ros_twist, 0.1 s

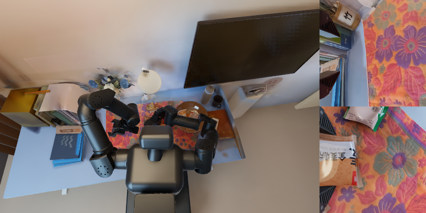R 296 57 6, -27 28 -92, 72 70 0, 91. L 269 327 178, 31 63 -71, -95 22 -23, 67. Camera -154 -27 1282, 47 1 -88, 0 -100 -1

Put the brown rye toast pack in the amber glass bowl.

right_twist: {linear: {x: 0.002, y: 0.000, z: 0.045}, angular: {x: 0.00, y: 0.00, z: 0.00}}
right_gripper: {position: 0.087}
left_twist: {linear: {x: 0.000, y: 0.000, z: 0.000}, angular: {x: 0.00, y: 0.00, z: 0.00}}
left_gripper: {position: 0.069}
